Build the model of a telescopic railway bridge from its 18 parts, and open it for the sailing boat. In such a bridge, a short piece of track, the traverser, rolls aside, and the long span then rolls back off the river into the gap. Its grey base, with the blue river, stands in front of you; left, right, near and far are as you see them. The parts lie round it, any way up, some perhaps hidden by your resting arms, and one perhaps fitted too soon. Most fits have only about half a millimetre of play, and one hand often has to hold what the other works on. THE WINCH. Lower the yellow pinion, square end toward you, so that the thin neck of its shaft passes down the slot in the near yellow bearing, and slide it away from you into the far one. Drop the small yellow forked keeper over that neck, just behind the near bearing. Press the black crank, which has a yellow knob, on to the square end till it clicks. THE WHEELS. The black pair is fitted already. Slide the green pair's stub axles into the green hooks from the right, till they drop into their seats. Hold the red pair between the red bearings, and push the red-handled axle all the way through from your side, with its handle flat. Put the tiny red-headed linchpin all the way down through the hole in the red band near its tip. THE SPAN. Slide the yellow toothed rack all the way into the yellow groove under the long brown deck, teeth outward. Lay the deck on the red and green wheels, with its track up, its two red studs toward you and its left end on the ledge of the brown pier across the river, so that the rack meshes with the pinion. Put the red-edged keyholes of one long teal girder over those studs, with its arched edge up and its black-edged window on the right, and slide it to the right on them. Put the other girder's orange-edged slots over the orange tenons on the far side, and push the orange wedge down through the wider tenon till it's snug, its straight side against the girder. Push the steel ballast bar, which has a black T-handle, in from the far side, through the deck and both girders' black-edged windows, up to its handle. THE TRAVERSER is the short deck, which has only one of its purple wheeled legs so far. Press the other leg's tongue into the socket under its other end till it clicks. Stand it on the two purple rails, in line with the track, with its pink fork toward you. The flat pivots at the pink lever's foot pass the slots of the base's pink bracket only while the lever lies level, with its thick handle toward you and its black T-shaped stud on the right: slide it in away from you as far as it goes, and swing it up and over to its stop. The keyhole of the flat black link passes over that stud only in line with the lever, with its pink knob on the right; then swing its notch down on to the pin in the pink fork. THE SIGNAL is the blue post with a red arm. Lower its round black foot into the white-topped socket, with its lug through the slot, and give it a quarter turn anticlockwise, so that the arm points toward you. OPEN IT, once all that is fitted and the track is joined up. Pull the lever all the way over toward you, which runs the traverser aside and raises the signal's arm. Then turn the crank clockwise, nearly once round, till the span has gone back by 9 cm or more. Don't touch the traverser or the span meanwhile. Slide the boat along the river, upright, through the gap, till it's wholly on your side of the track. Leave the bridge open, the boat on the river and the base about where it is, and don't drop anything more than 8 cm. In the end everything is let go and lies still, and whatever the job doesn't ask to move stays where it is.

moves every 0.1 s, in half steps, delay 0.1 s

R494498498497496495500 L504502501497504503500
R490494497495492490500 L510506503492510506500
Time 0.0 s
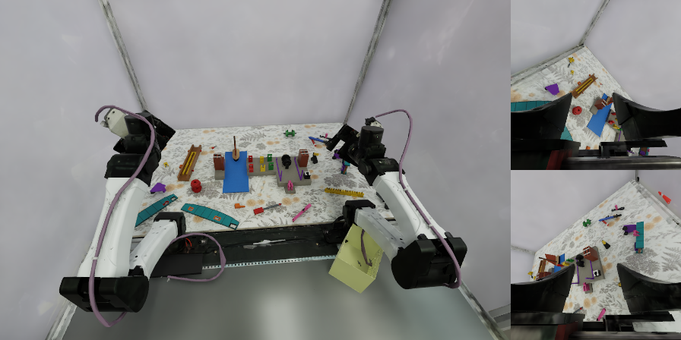C543 R581628420498529596586549487087 L420603399454522586564441549087

R481488492489482480490 L520512507484518513493
R474474488485474471490 L528518508477526520493
R469458487486466464485 L535518509474534525490
R466456484486464461492 L536512507474538528495
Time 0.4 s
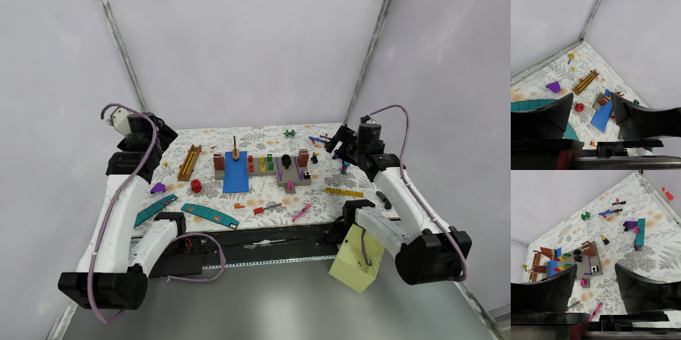C543 R578627419493537593592539491076 L423608400461529588572450548080

R467466480485462459487 L537504506475540529492
R466472479483460459492 L537498506477542530495
R471472478484458457492 L539494504480544530491
R474470478485458459500 L539496504481544531494
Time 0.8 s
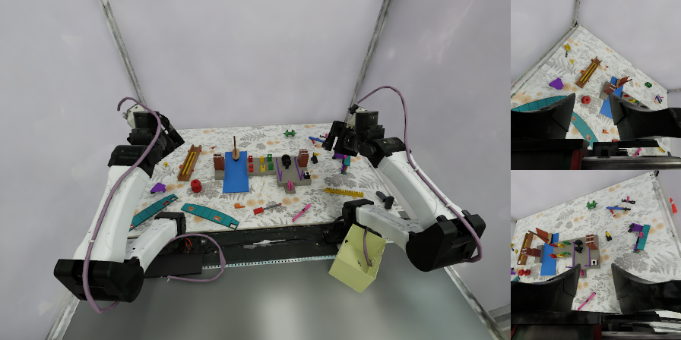C543 R573623417484546587597522506063 L428612402474539588585465540071

R473470477487458460500 L540498503482546530491
R470472474486456461500 L540496503484546528495
R476474476490462468500 L537496503485546527494
R483478480492468475500 L539494504485548527500
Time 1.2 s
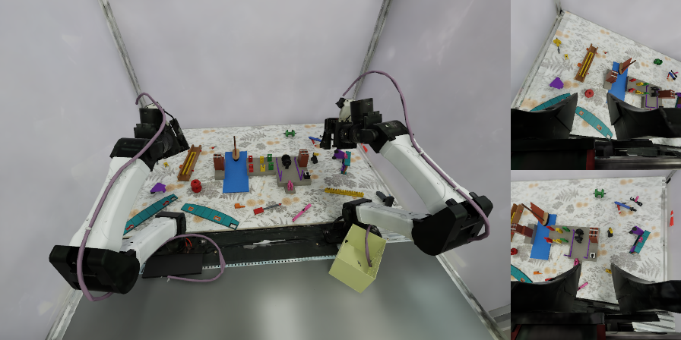C543 R568619415477556579597506524061 L434616403487548587595480525062

R492486485496480483500 L539494504486548525500
R492486488498486490500 L539492504490546523500
R494484492501490496500 L530486502494538519500
R494482495503492497500 L524482500497534516500
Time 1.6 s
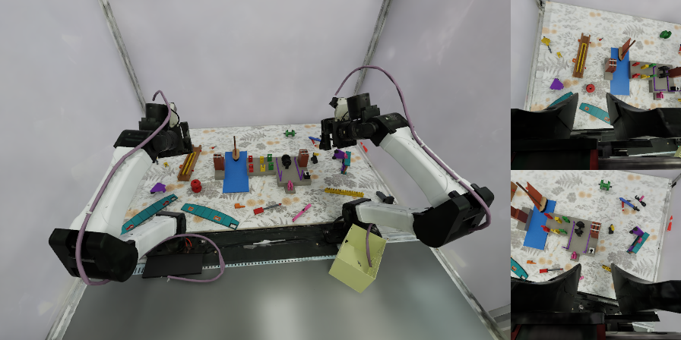C543 R568620413476561576595501530061 L439619404499556583599491507060

R494480498504494498500 L520478501500530513500
R494478500506494500500 L521478503501528511500
R494480500504496501500 L521482503501528511500
R497490500 L520480501502526510500
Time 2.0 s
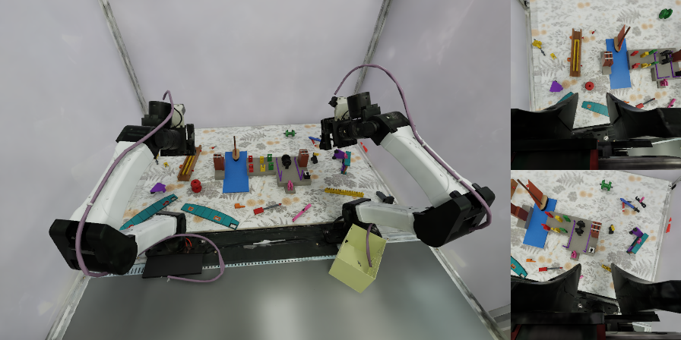C543 R568618413475560576595500532061 L442621404506560579600496495060

R497496500 L519478503502526510500
L514476502506518508500
L509472502509514505500
L504472501510508503500
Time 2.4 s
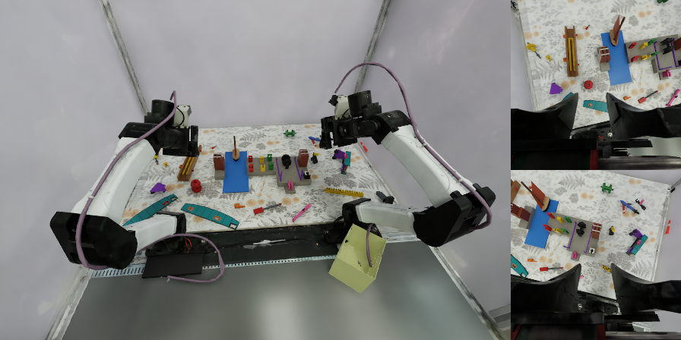C543 R567618413474560576595500532061 L444622404511563577599499487060

L502472501509506502500
L500472503509504502500
L502472501509504502500
L500474503507504501500
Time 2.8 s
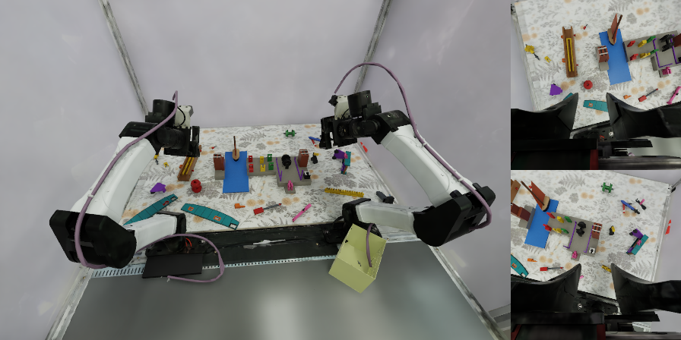C543 R567618413474560576595500533061 L444621404512563577599499485060

L502482501506502500500
L500490500
hold
hold
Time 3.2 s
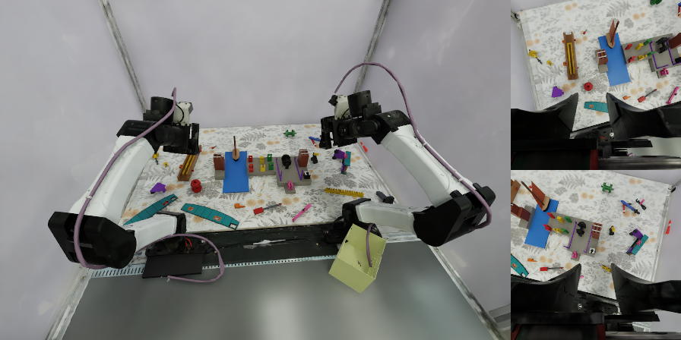C543 R567618413474560576595500533061 L445619404513561578599500483060

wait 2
L490504505497498503500
L484508510495496506500
L466520524488496514500
L453530536485498521500
L440544549477500527493
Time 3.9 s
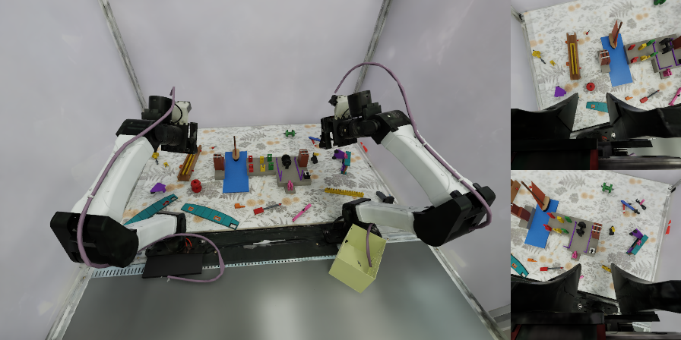C543 R567618413474560576595500533061 L441619406509563577599504486060

L434550552472504529493
L440538549478508526495
L440536549478512526500
L440532549481516526500
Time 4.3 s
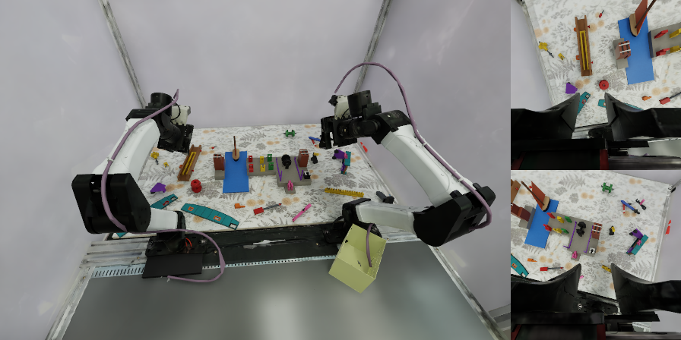C543 R567618413474560576595500533061 L431628414500575566598513484054

L440532551481516526500
L436540550476518524493
L434540552478520523493
L432538552478522523495
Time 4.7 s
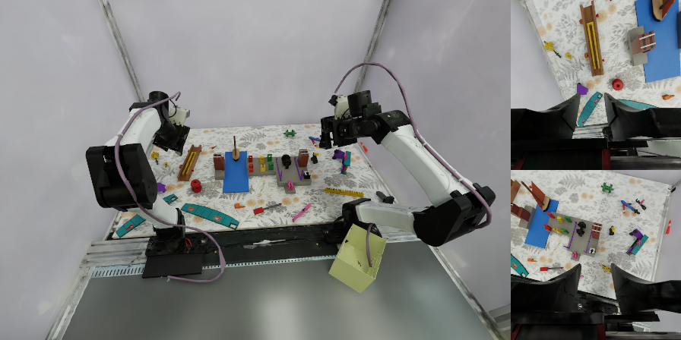C543 R567618413474560576595500533061 L421633421496583556595521476048

L433540551478524523495
L433542551479526521500
L433542551477526520500
L431542549477528520500
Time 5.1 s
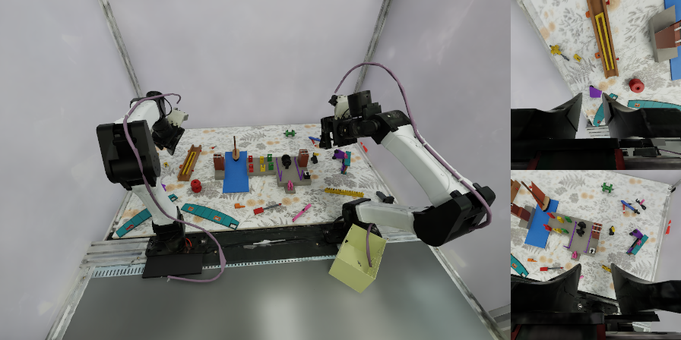C543 R567618413474560576595500533061 L411639429493588547589526464043

L431544549477530520500
L431546546476530519500
L451534526481522516500
L449536525481522513494
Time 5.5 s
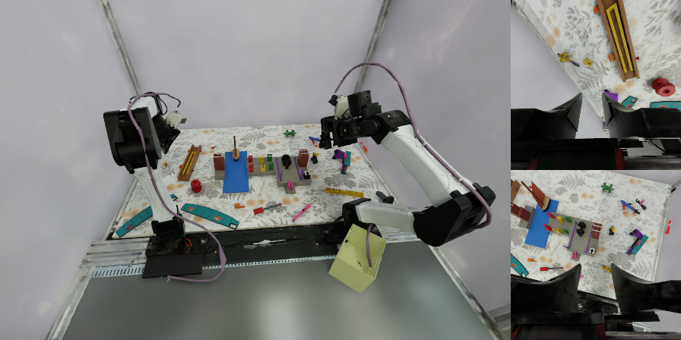C543 R567618413474560576595500533061 L401645439492591541582529450043

L448538524480524514494
L435542539479526516500
L449542525481520513500
L452546519478522513500
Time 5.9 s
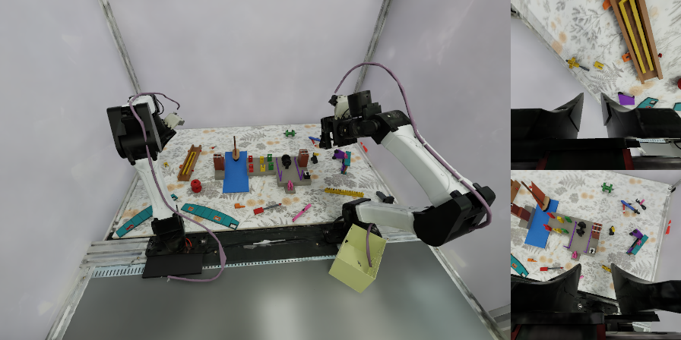C543 R567618413474560576595500533061 L393650446491593537574531440038

L449542519478526513500
L436542535480530514500
L451542521481522510500
L454550513478524510500
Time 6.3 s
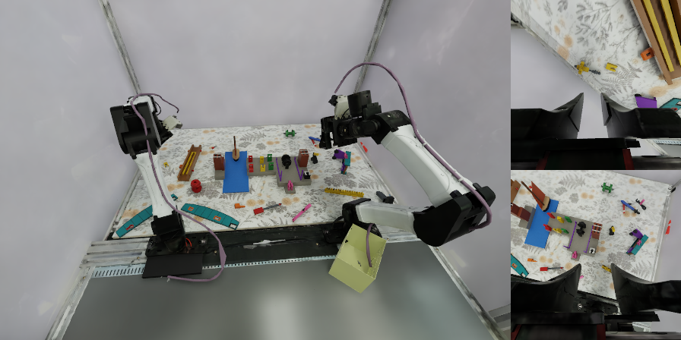C543 R567618413474560576595500533061 L385654453490594534564532431038

L460544510478524510500
L456540520481524510500
L461542511482520508500
L469542502481518507500
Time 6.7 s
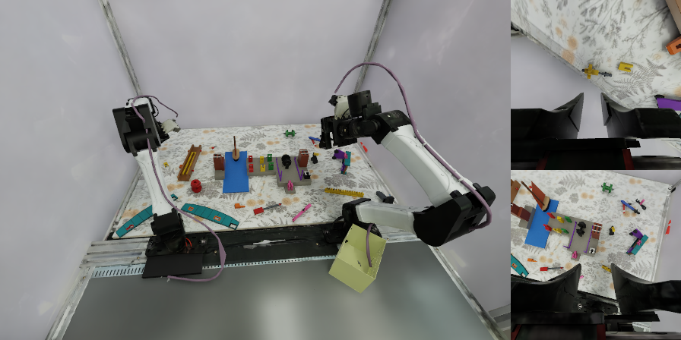C543 R567618413474560576595500533061 L379659458489594531555532423038

L477538496482516506500
L479532497483514504500
L481532494485510503500
L485532490485508503500
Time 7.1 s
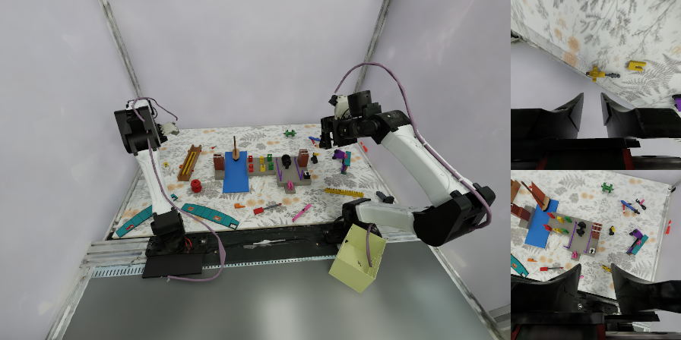C543 R567618413474560576595500533061 L376661461488595529548531418038

L489530485485506503500
L493530486486504501500
L495532488489502501500
L495534488489500501500
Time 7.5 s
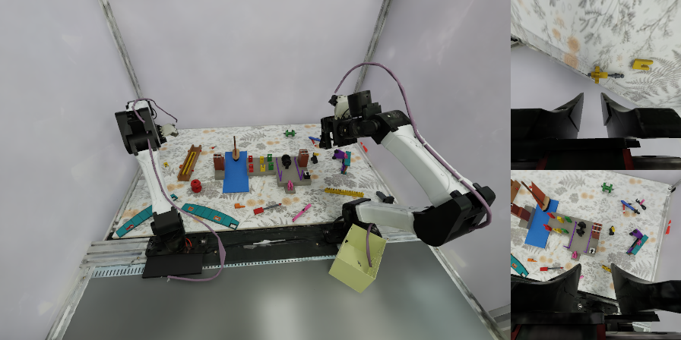C543 R567618413474560576595500533061 L374663462488595528545530416038

L495532485490500499500
L495530485490498499500
L495526485490498499500
L496524486492498501500
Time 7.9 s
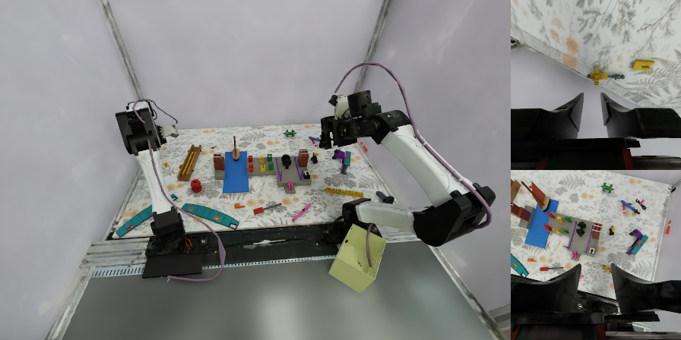C543 R567618413474560576595500533061 L374664462489596527545529416038

L496522486492498501500
L496520486492498501500
L498520487492498501500
L499518489493498499500
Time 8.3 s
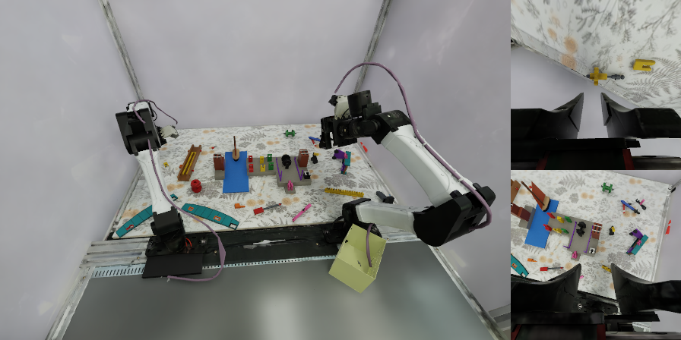C543 R567618413474560576595500533061 L374666461488596526545528415038

L501512490
L502504491
L504500493
L504500493
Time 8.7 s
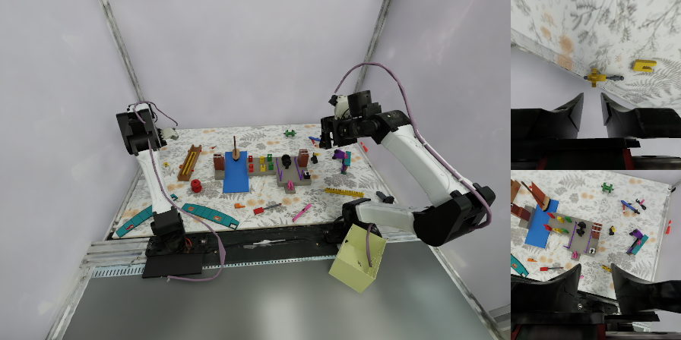C543 R567618413474560576595500533061 L373667461488596524545527415038

L502500494
L504500495
L503500497
hold
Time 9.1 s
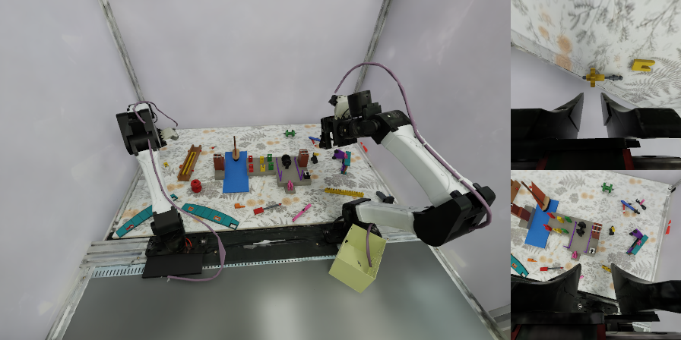C543 R567618413474560576595500533061 L374667460488597523545526415038

hold
L506506502500504500500
L511512509501508498500
L509510511503508500500
L505510515504508501500
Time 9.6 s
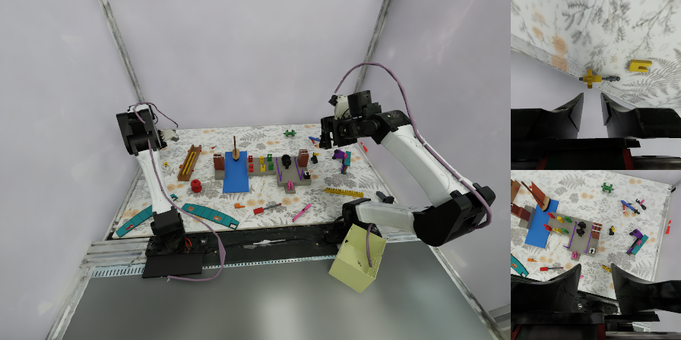C543 R567618413474560576595500533061 L374669459489597521545524414038

L502512520506506502500
L500512524506506502500
L499512526506506502500
L498516524506504502500
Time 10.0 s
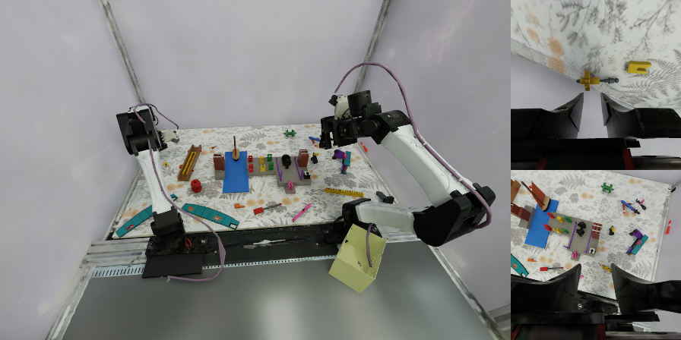C543 R567618413474560576595500533061 L374670459489597521545524414038

L498522524506504502500
L498522524506504502500
L500520521504504501500
L500516518
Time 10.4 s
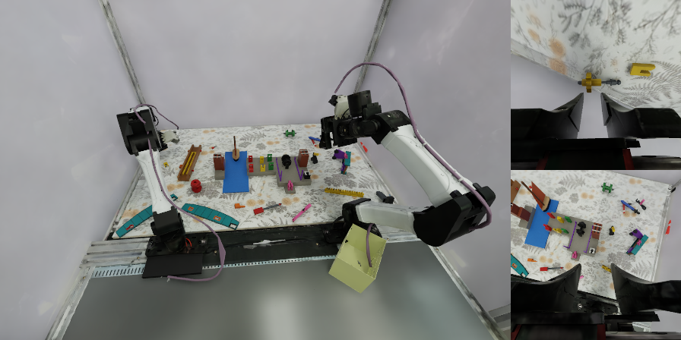C543 R567618413474560576595500533061 L374672460489597522545525414038

L501514517
L501512517
L501510517504504501500
L501508517
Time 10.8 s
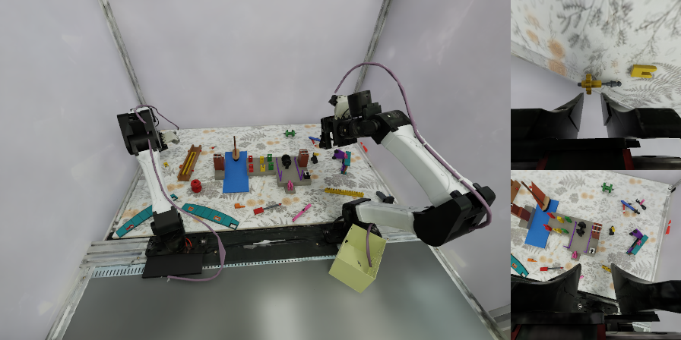C543 R567618413474560576595500533061 L374673460489597522544525414038

L503504515
L504502511
L503498508
L502496504
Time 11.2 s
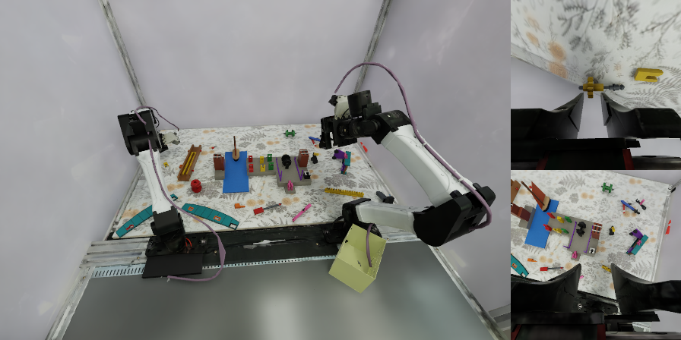C543 R567618413474560576595500533061 L373674461488597523544526414038

L502496501
L502496501
L502496501
L503496500
L500496500
L500496500
L500496500
L500496500
